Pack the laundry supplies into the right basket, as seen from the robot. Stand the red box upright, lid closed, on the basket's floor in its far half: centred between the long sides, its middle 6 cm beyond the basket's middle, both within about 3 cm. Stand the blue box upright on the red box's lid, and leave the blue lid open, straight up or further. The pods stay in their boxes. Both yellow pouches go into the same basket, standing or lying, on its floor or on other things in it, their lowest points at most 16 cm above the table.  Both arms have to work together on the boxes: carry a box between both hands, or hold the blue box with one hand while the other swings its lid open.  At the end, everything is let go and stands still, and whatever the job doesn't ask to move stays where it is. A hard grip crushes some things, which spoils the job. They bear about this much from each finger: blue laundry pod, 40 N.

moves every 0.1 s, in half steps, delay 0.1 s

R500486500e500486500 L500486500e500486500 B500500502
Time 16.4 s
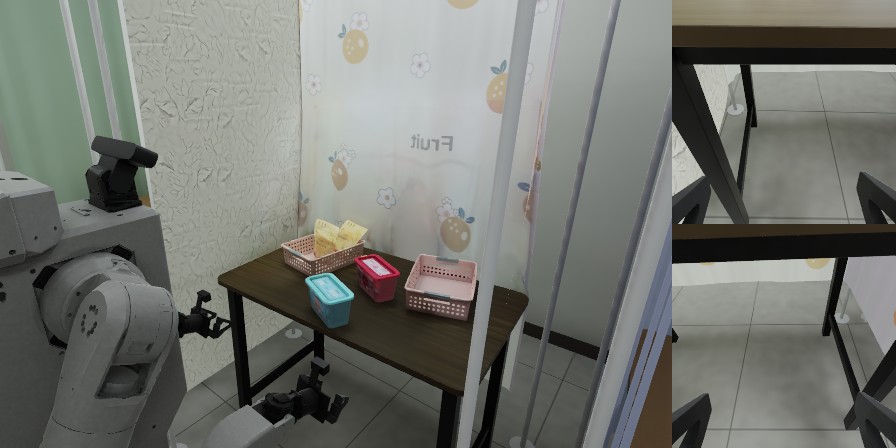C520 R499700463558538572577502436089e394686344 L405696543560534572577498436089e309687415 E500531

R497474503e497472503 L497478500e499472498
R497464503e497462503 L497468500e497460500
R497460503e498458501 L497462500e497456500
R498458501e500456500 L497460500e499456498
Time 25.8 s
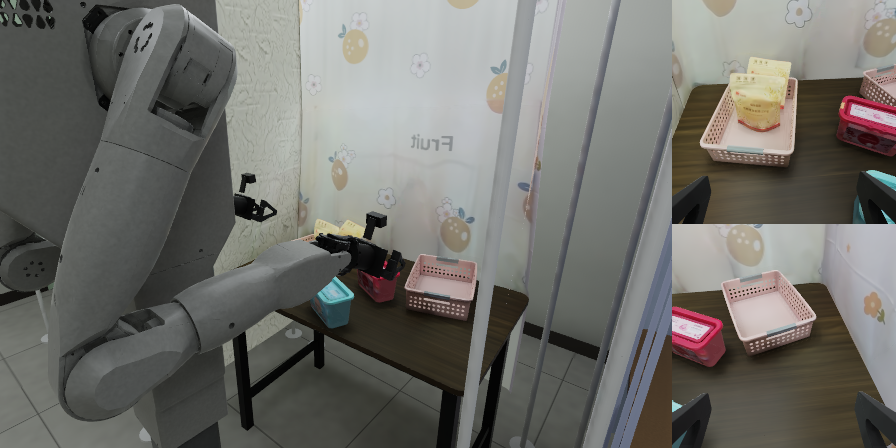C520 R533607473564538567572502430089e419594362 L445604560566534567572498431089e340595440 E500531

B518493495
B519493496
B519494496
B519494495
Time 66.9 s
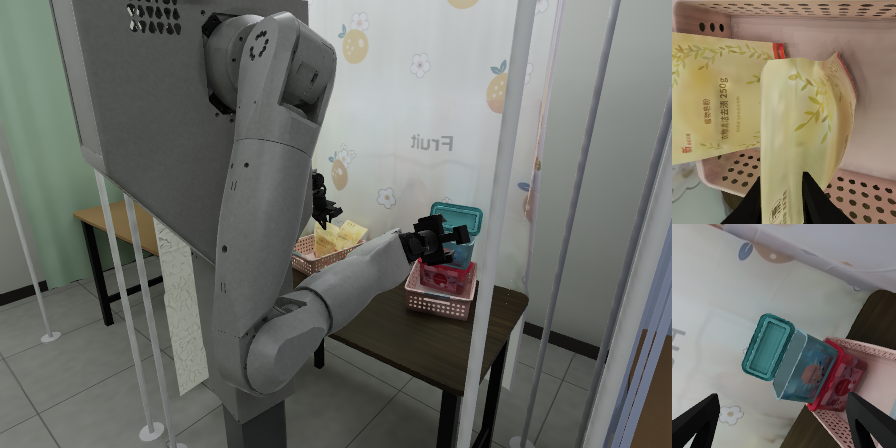C520 R575601497569514571522589461078e468596374 L490646631522595520431530435019e407594538 E500562

L488502484500500500491
L480504477500500500491
L477504475501500498493
L474506469501500498488
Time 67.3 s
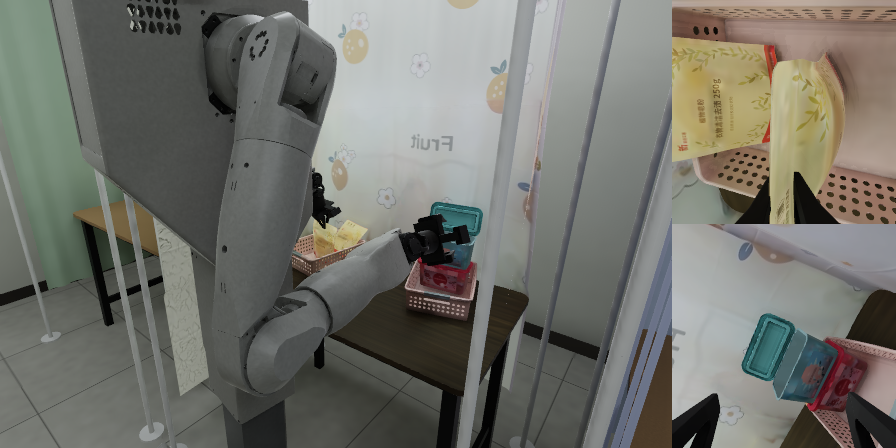C520 R575601497569514571522589461078e468596374 L488645628522595520430530435011e404594536 E500562

L471508467500500500489
L469504468500500500491
L468500467500500500493
L477476475500500500494
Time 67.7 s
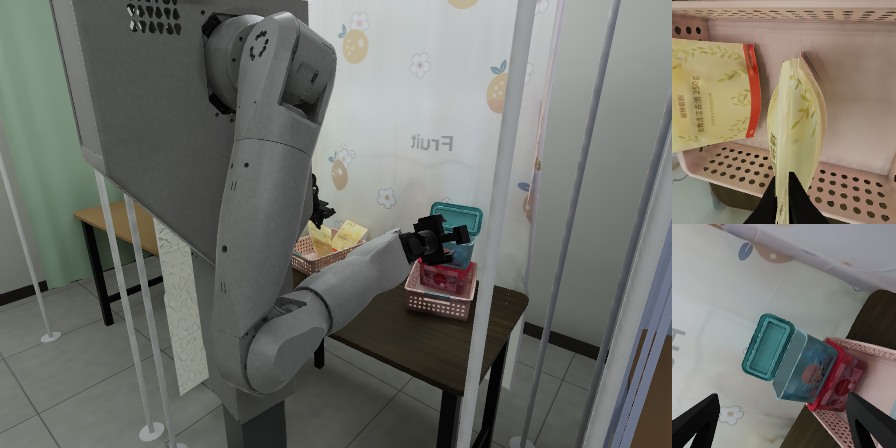C520 R575601497569514571522589461078e468596374 L483644623522595521430530435005e398595532 E500562

L488452484498500499495
L498426499
L508406512504500495500
L508402512505500497500
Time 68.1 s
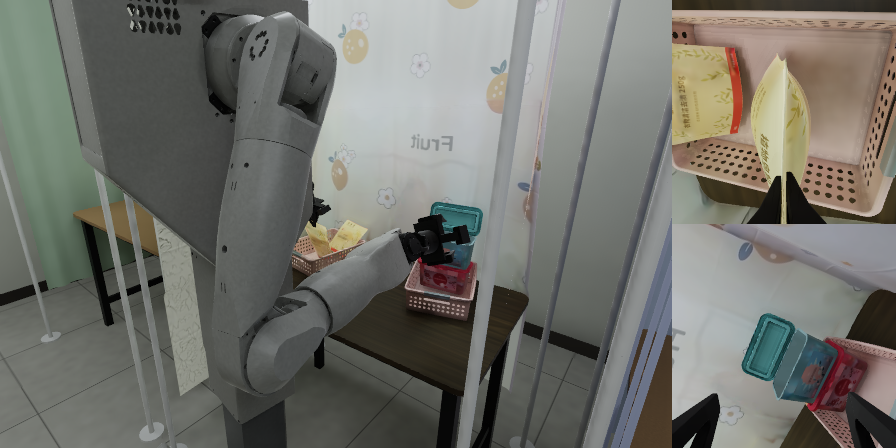C520 R575601497569514571522589461078e468596374 L479638619520596517430527434003e394595530 E500562

L508404509505500497497
L508438507
L508472507e492490515
L505490504e492492509
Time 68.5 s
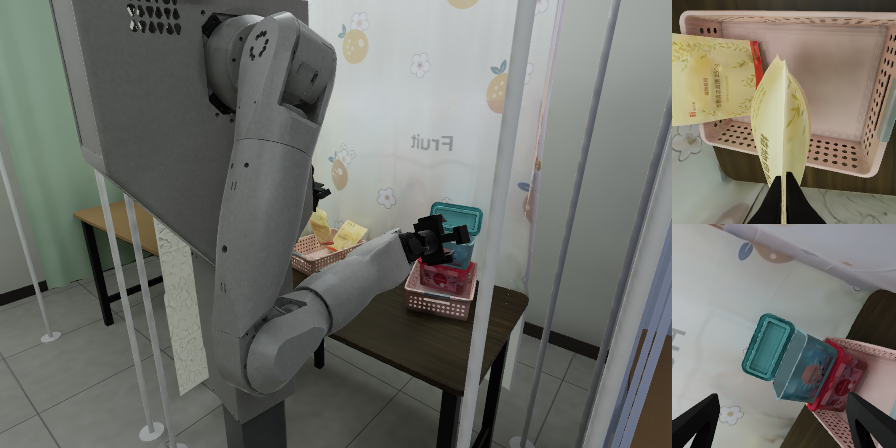C520 R575601497569514571522589461078e468596374 L479625620521596519430528435003e393594534 E500562

L503492503
L503494503
L503494503
L503494503
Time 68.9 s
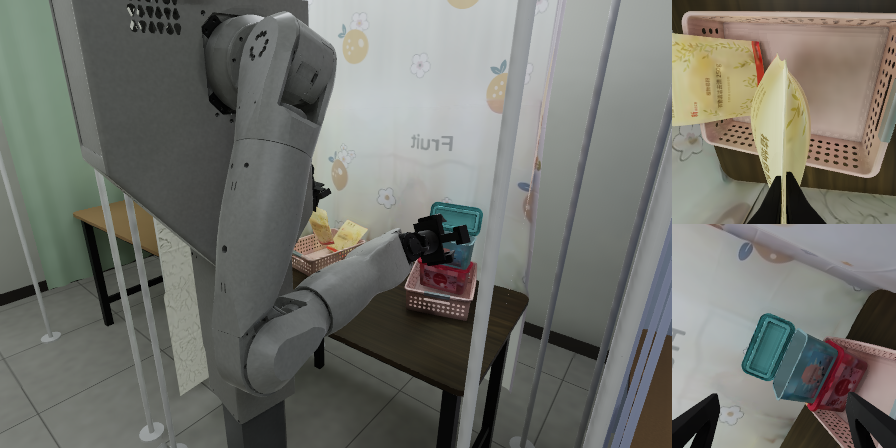C520 R575601497569514571522589461078e468596374 L479624620521596519430528435003e393593535 E500562

L502494501
L502494501
L502496501
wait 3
L536496468
L569494436499498502497
L598492413
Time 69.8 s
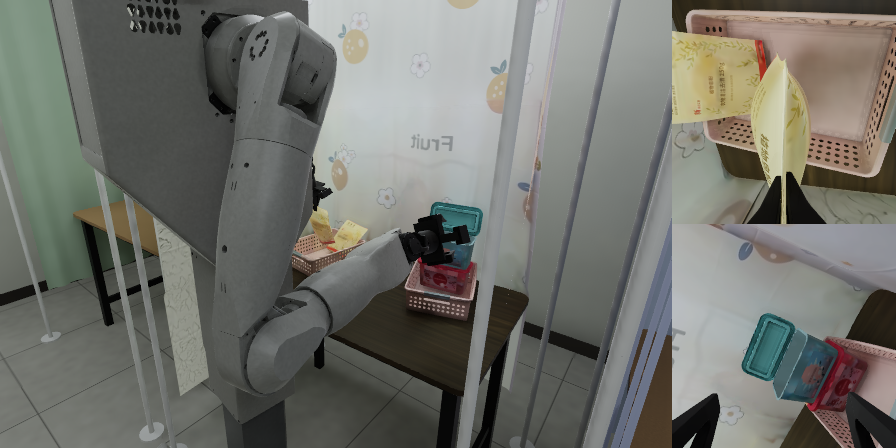C520 R575601497569514571522589461078e468596374 L482624618519596521431529434003e394594534 E500562

L606490407495500496497e547510488
L597488417e544506496
L587486428499498502497
L588486430
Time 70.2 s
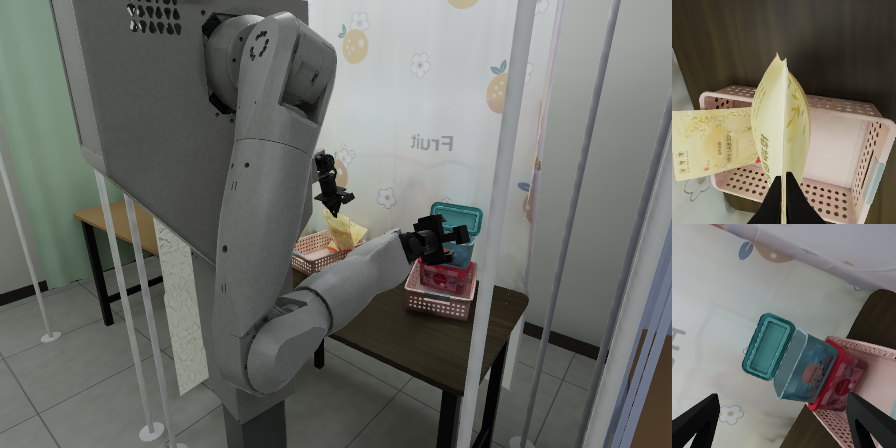C520 R575601497569514571522589461078e468596374 L501623599519596518431527433003e403596531 E500562

L598486421498498499497
L601490413e563502492
L596492414497498500497e563498494
L593490427
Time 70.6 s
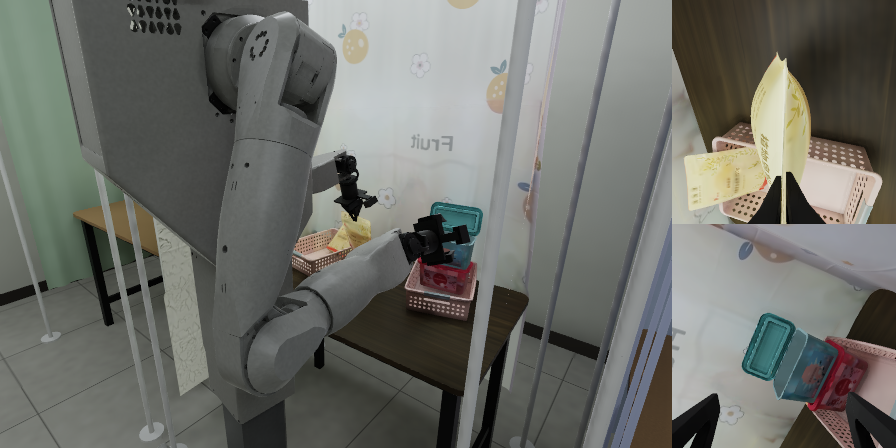C520 R574601497569514571522589461078e468596374 L519622582519597518432526431003e415598528 E500562

L592488437500496500497
L603490428
L608492422496500502497
L607492429496498502497e593484485
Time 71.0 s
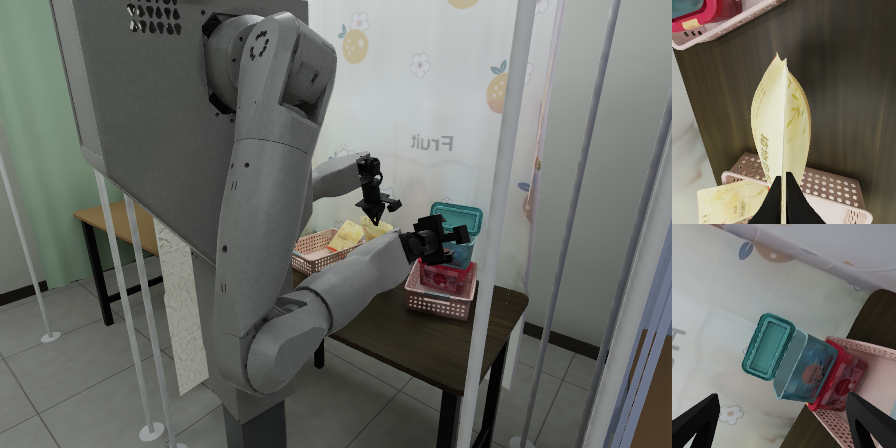C520 R574601497569514571522589461078e468596374 L536621569517597518433525430003e429597525 E500562

L609490436e594480484
L610488445500498500497
L613490444
L618492441497500500497
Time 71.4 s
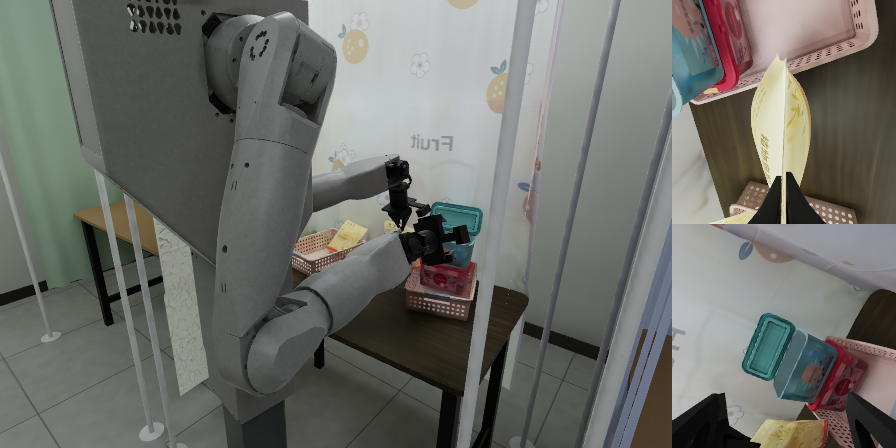C520 R574601497569514571522589461078e468596374 L556621558515597518435523428003e446594521 E500562

L620492442
L609498452497498500497
L598506458
L566530467
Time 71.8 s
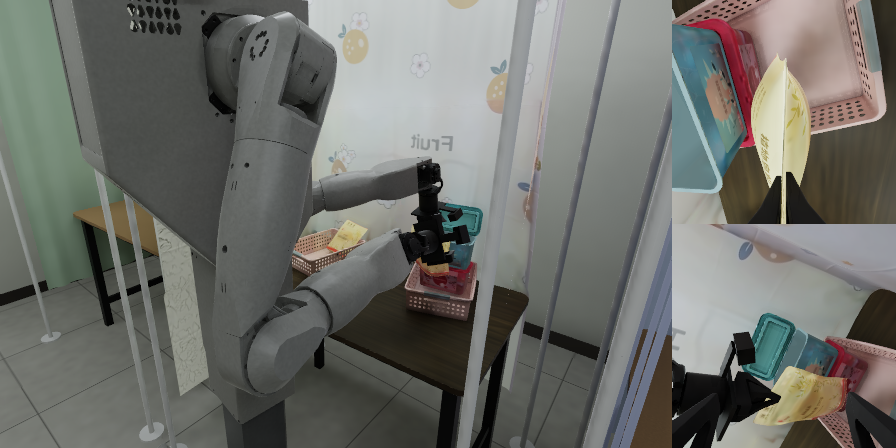C520 R574601497569514571522589461078e468596374 L578622549515597517436523427003e464587516 E500562

L538550475
L513570482e511492494
L499582492e501498498
L493574499
